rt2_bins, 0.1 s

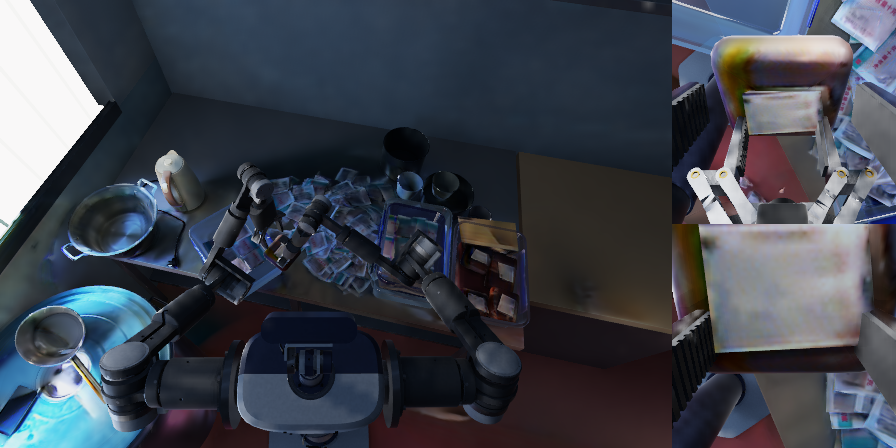R 472 110 187, 18 26 -95, 82 -57 0, 63. L 502 154 264, -7 -10 -99, 82 -58 0, 73. Camera -128 -27 1410, 51 -3 -86, -1 -100 2

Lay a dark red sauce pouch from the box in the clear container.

0 128 128 128 128 128 128 77 128 127 119 128 128 128 0
